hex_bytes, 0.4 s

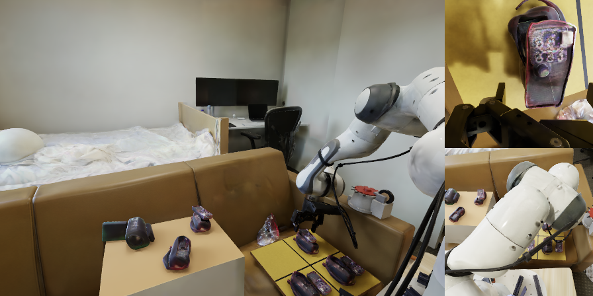R 380 654 858, -18 98 -8, -96 -19 -18, 85. Camera 776, 0 28 96, 100 0 0

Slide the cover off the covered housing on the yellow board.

802805805800800800002
